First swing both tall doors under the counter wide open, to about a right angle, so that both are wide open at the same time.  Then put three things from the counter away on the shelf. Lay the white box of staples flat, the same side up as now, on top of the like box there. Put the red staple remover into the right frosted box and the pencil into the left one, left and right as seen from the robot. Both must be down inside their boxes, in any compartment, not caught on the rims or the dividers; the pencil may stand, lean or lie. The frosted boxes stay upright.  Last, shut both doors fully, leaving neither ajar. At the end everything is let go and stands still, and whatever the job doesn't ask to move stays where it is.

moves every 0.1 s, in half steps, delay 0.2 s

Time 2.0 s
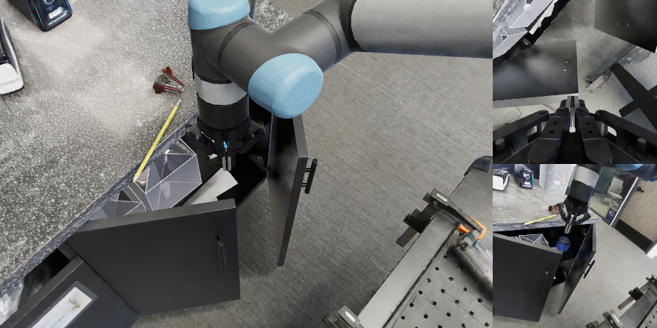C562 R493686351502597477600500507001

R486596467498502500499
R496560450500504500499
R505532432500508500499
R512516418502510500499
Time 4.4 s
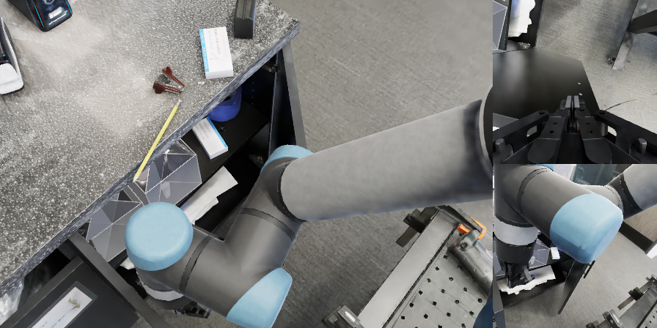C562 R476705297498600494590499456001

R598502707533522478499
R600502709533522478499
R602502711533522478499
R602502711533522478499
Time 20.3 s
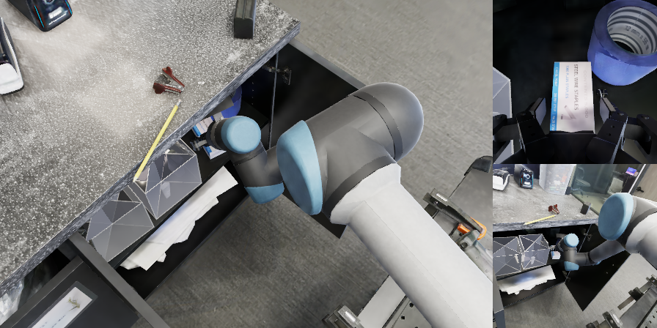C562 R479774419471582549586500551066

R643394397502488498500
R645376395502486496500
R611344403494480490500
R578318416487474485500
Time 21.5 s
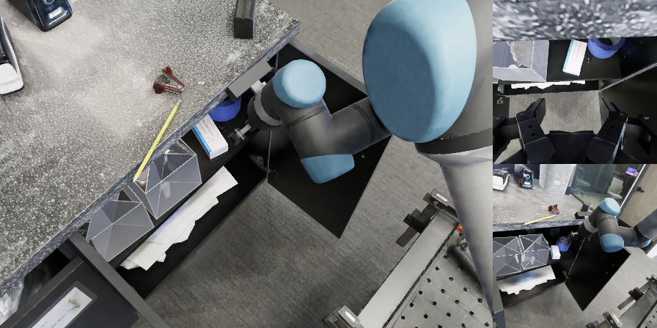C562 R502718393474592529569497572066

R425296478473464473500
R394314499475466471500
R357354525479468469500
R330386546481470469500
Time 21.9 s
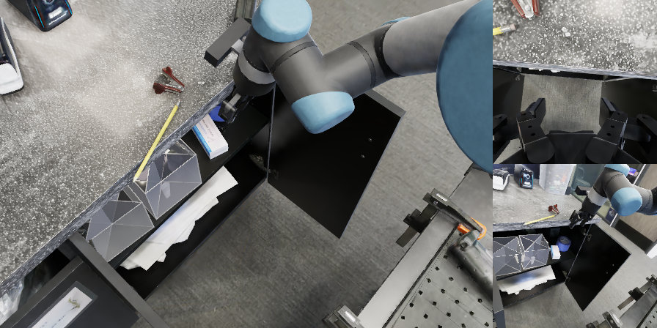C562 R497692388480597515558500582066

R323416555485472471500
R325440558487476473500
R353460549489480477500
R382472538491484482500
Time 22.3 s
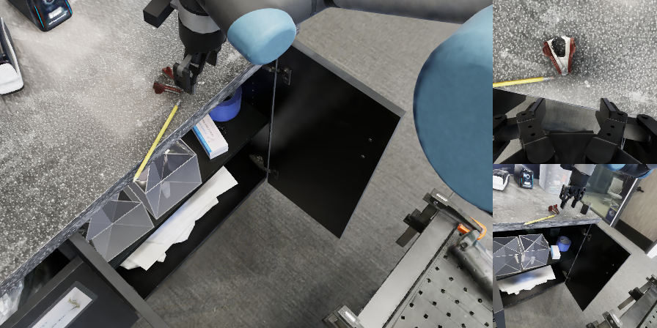C562 R478677393491599505547500588066

R423484524495490488500
R453492514496494492500
R476498507498496496500
R488502503
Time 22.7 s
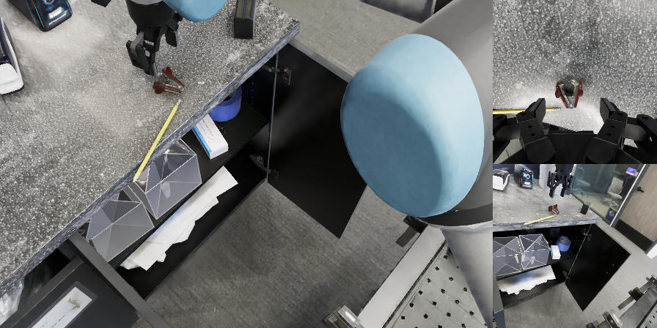C562 R463673399499600501541500591066

R494504500
R498504500
R498504498
hold
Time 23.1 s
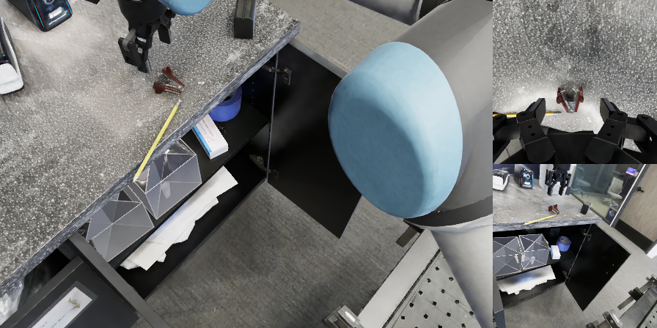C562 R461672399500600500540500591066

hold
hold
R502524494500494500500
R503548488500486500500
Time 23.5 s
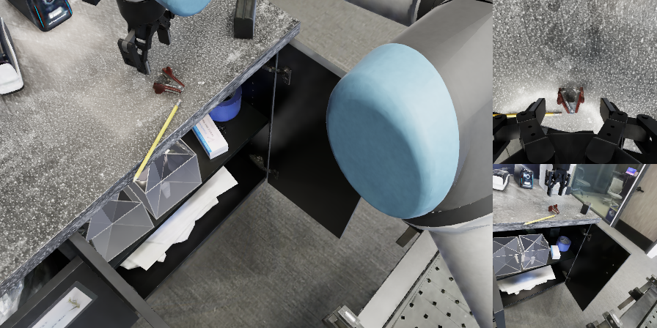C562 R461673399500600500540500592066

R503564486500486500500
R503574486500488500500
R502574490500492500500
R502574494
R502556496
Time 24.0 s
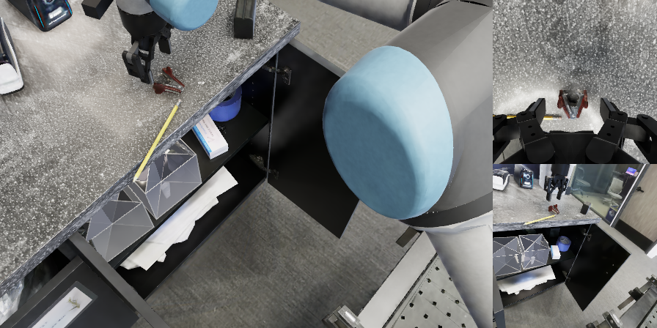C562 R461679398500600500535500594066

R502538498
R502522498
R502512498
R502506498
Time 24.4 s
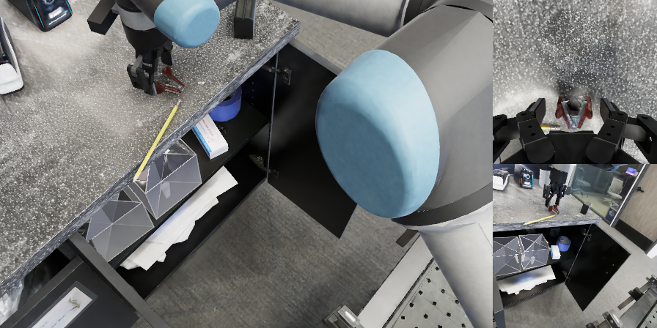C562 R461686397500600500534500594066

hold
hold
hold
R500496502
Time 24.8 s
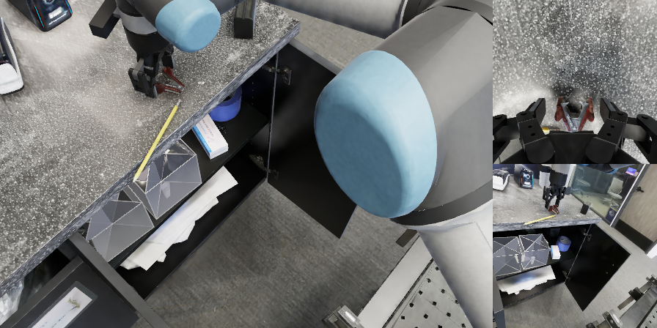C562 R461688397500600500533500594066

R500496502
R500496502
R500496502
R500496502
R500496502
R500496502
R500496502
R500496502
R500496502
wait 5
R500500500500500500460
R500500500500500500460
R500500500500500500460
hold
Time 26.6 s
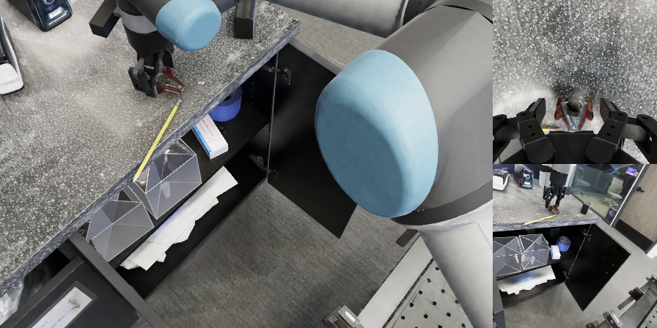C562 R461687397500600500534500594066

R500500500500500500460
R500500498500500500463
R500502498500500500473
R500502498500500500473
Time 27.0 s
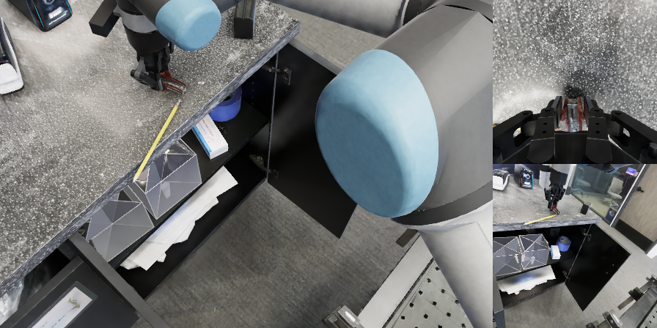C562 R461687397500600500534500594027

R500480498500500500473
R500458498
R509446482502500504490
R518440469506502508490
R537456436515506521490
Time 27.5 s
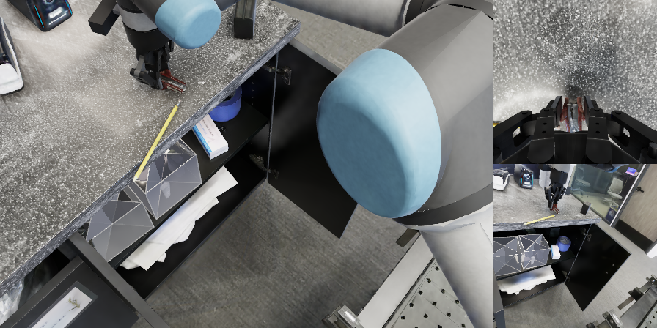C562 R461685397500600500534500594027

R557474407523510531490
R576492374532514544490
R591506348538516552490
R588528338543518560490
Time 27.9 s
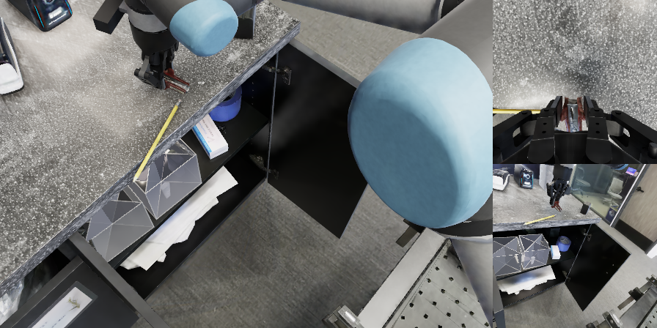C562 R465679391493600506536497593027

R582546336547520564490
R555582353549522570490
R532610369550524577490
R503644392550526581490
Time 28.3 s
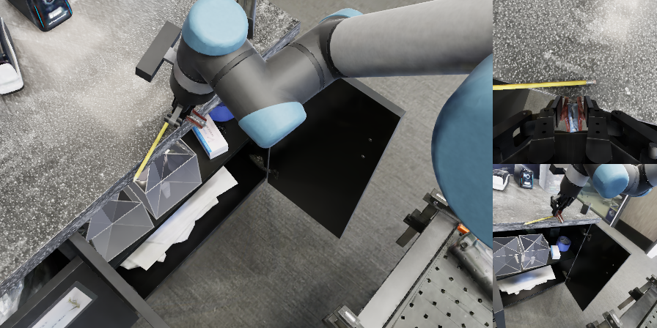C562 R475683374472593524544491589027

R482674409552526585490
R466698420554528589490
R455716428556530593490
R449716445554528593490
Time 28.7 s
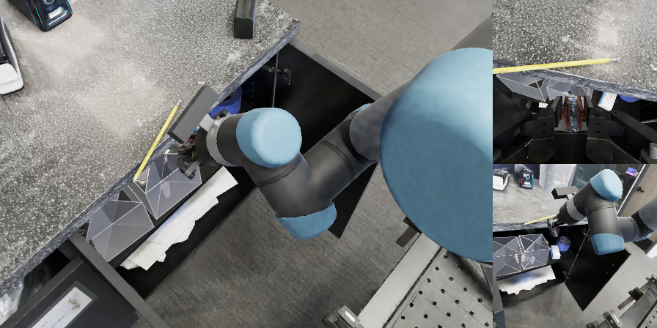C562 R475694364452577543554488583027

R446712459552528593490
R453682472544524582490
R463648484535518568490
R479600489524512545490
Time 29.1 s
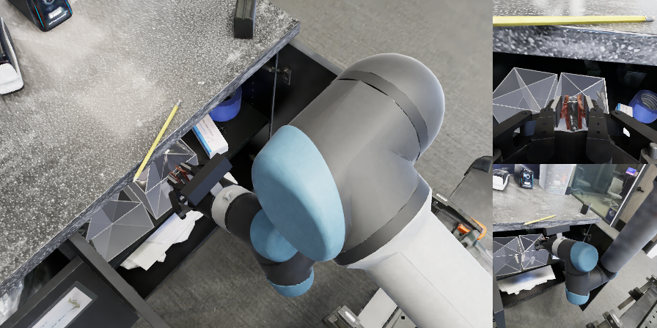C562 R468716360436546562567492574027

R488564491513506527490
R496538494507504514490
R500524494504502506490
R502516494
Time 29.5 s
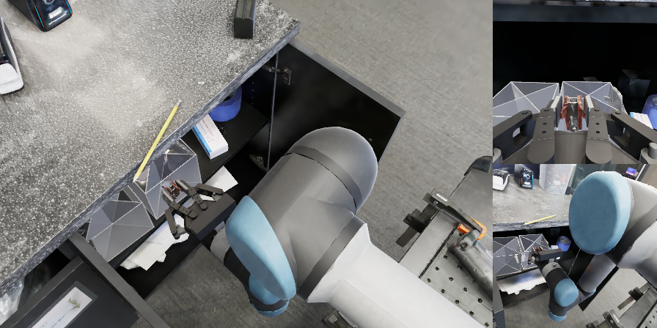C562 R464729359433523570572499569027

R502512494
R502508494
R500506496
hold
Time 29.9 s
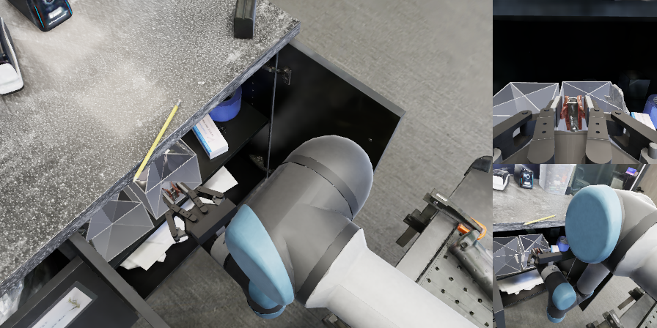C562 R464731359433521571573500569027

hold
hold
hold
R481498519
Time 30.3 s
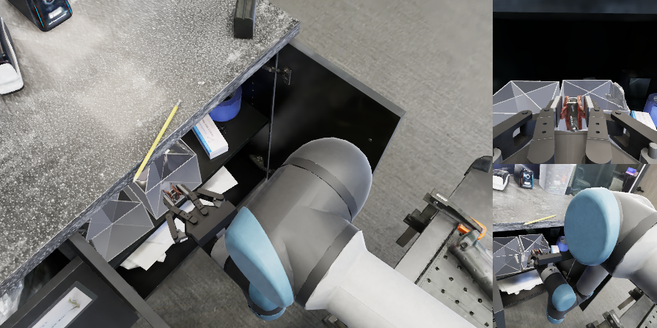C562 R464732358433521571573500569027

R464498536
R431500567502500502490
R403500595
R384502615504500504490
R372502628
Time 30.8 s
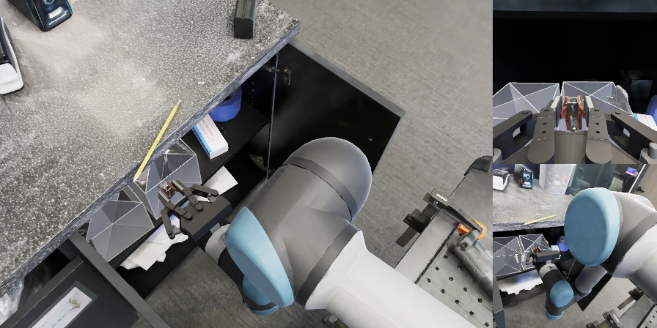C562 R460732362433521571573500569027

R384512617
R401520601500502500490
R428538575492502494490
R451552554487502487490
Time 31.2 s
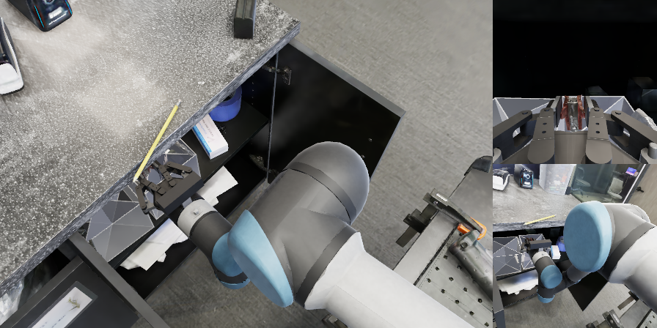C562 R446733376432519571573500569027

R470562535483500485490
R483568523483500483490
R491554516487500487490
R498538510490500492490
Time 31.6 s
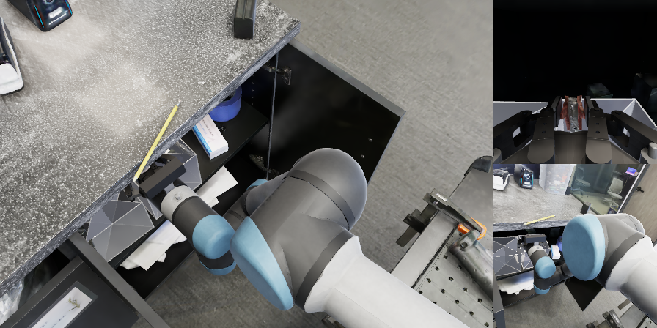C562 R438738383433525571573500569027

R500522508494500494490
R502512506
R502506506
R502502504
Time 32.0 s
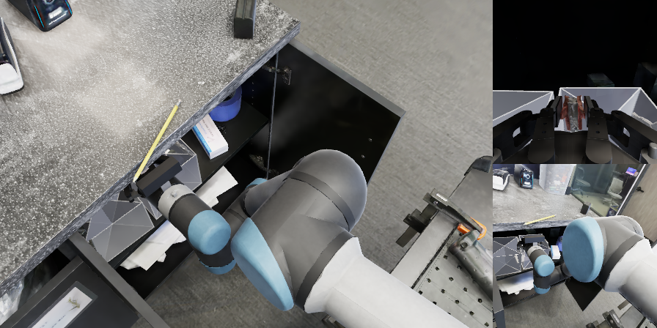C562 R437743384435531569573500569027

R502500504
hold
hold
hold
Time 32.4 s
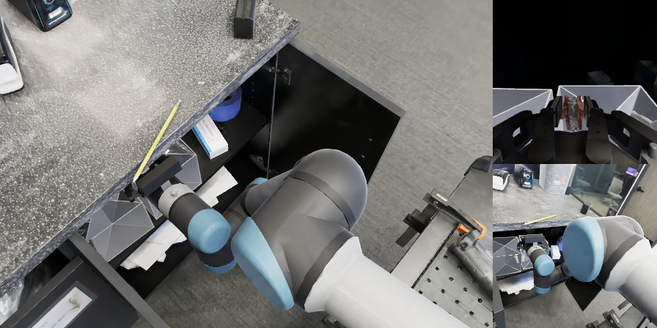C562 R437744384435532569573500569027

hold
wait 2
R500498500500500502527
R500498500500500502527
R500498500500500502527
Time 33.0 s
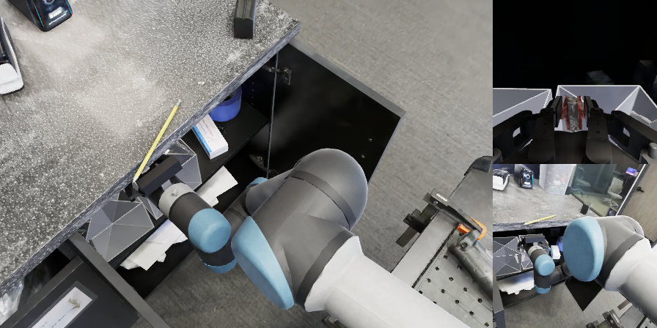C562 R438744384435532569573500569027

R500498500500500500527
R500498500500500500522
R500500500500500500506
hold
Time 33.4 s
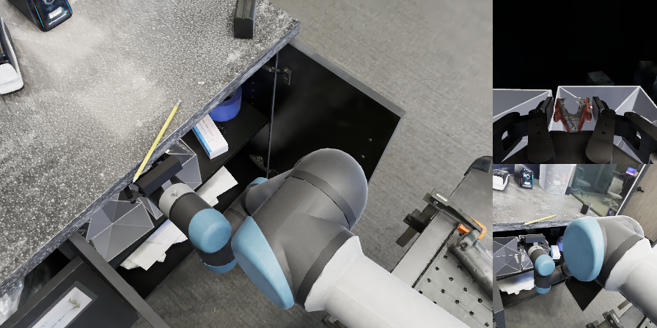C562 R437744384435531569573500569051

hold
R513484487506500506500
R525470473511500511500
R548458450511504511500
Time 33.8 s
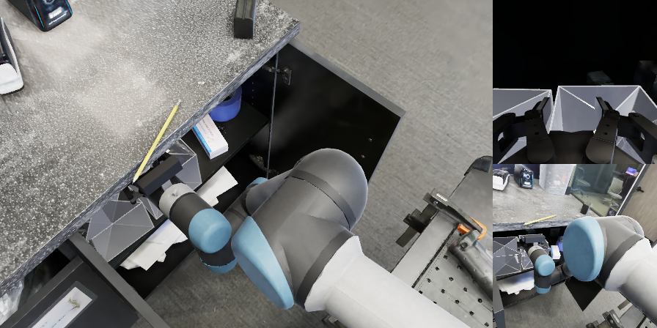C562 R438744384435531569573500569054

R567450431510506508500
R595448406500512500500
R618448386490516494500
R632442370483520487500
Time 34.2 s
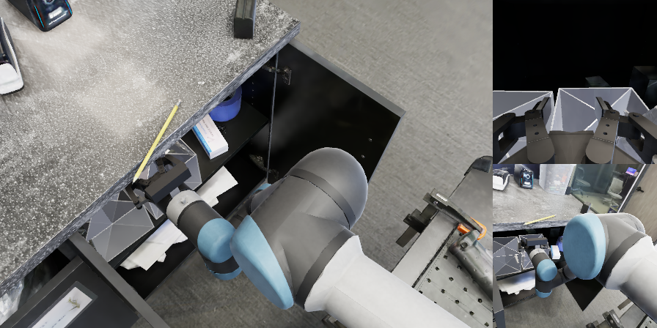C562 R443740379435526571574500568054

R641436363479522483500
R629408366473534481500
R616382374469546480500
R592352388467556480500
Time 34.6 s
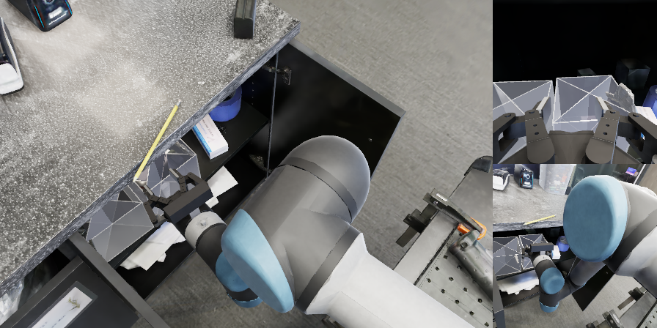C562 R458733365441533574579501562054

R571328401465564482500
R556312411465568482500
R546304418467570482500
R530304427465574480500
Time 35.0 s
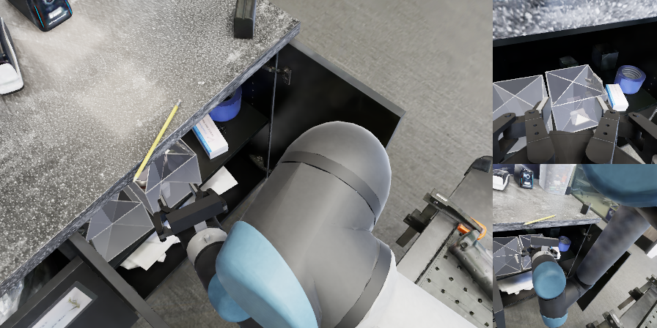C562 R469717352461548579590502543054

R515312437465576480500
R508352452473560485500
R479374473468562492500
R450388492466566500500
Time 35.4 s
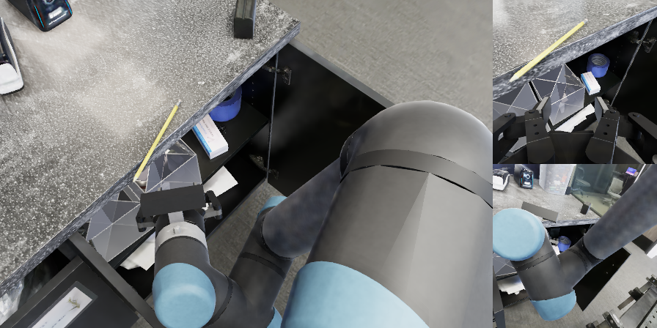C562 R472696344488562578599500515054

R415414516464570506500
R390436533461570510500
R394454537465562510500
R406468535472552509500
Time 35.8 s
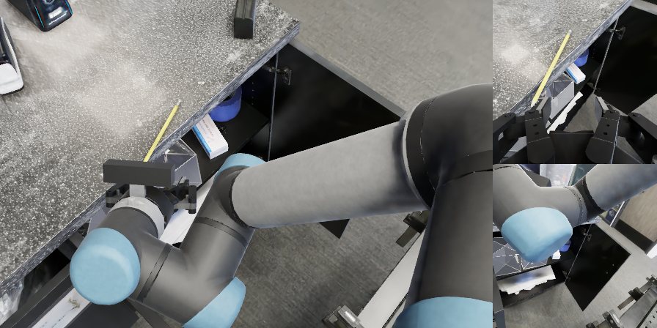C562 R467683343509573568599499488054

R437482525480536505500
R461492516488522503500
R480500509494512502500
R490504504496506500500
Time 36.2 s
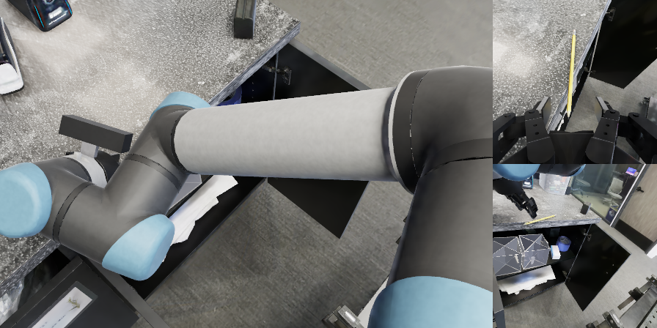C562 R455678347519581555594500467054

R496506502
R498506500
R500506500
R500506500
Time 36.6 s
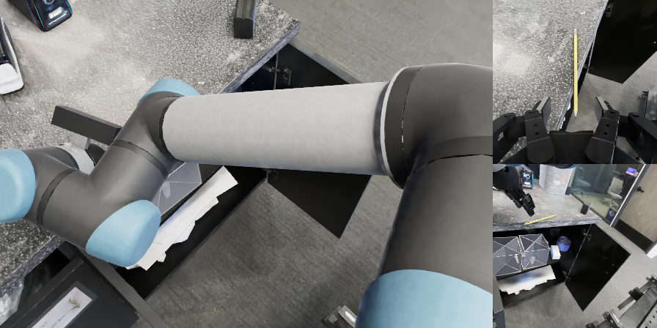C562 R453677348521582553593500463054

R500504500
hold
hold
hold
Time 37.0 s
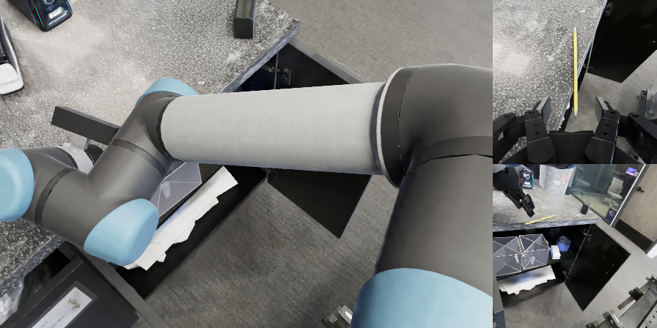C562 R453678348522582552593499463054

hold
R506514508502500500466
R509530514502500500466
R513544519500500500466
R517552523
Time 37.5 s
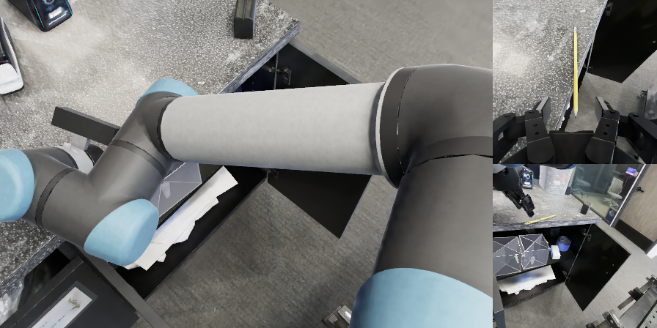C562 R453678348521582553593500463054

R515550519500500500480
R513546517
R510538510
R508532506
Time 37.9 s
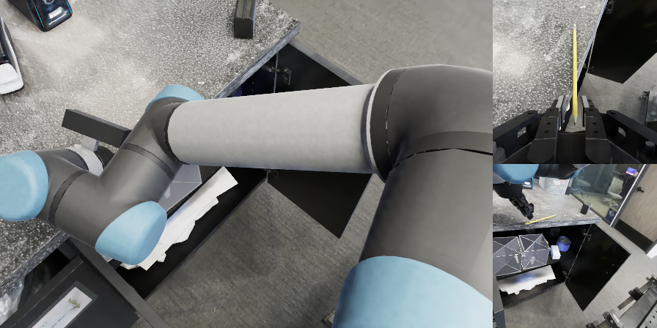C562 R455684351521582553593500463020

R504522504
R504514502
R502508500
R502506500
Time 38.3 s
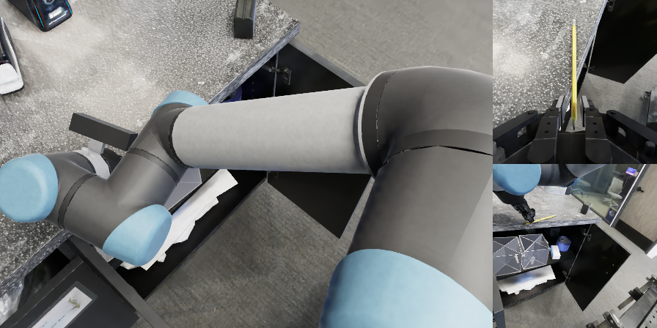C562 R455687352521582553593500463020

R502504500
R502504500
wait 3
R502502500
R502504500
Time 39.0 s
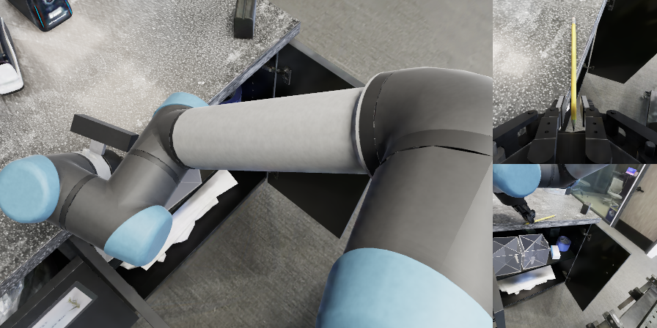C562 R455688352521582553593500463020

R500504500
hold
hold
hold
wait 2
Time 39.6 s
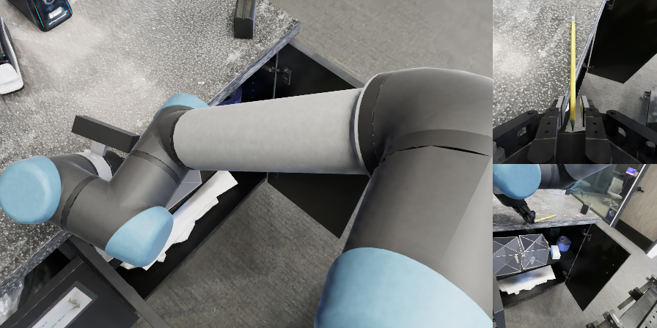C562 R456689352521582553593500463020

hold
R500498500500500500481
R500498500500500500481
R500498500500500500481
hold
R500498500500500500493
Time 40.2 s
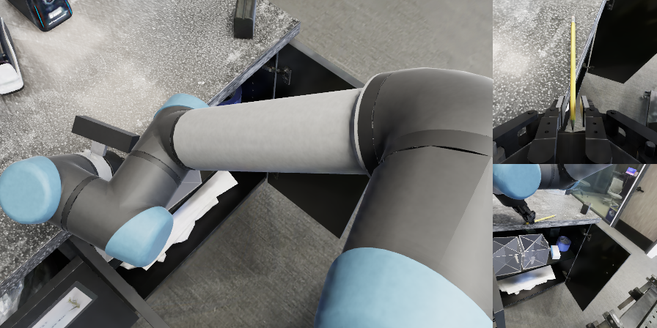C562 R456689352521582553593500463013

R500498500500500500494
R500474500500500500494
R500450498
R502438492498502504494
R505430486498502506494
R507440476491510522494
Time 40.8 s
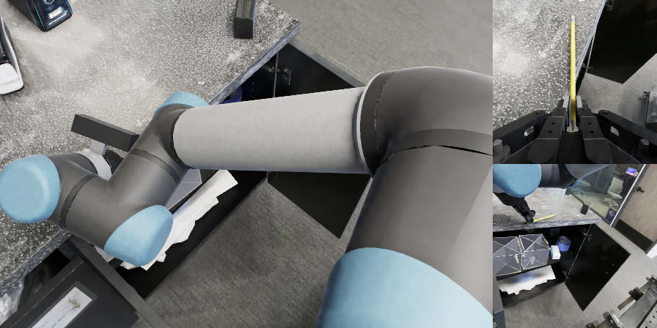C562 R456687352522582553593499463007

R511454471486518535494
R516470455477530557494
R521480445470538573494
R519494441466542582494
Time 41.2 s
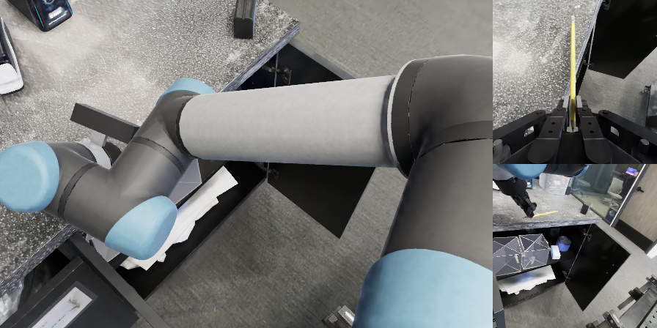C562 R457681349518585549591505459007

R517504443464544586494
R512516451459540592494
R506524456455538596494
R502532466453534602494
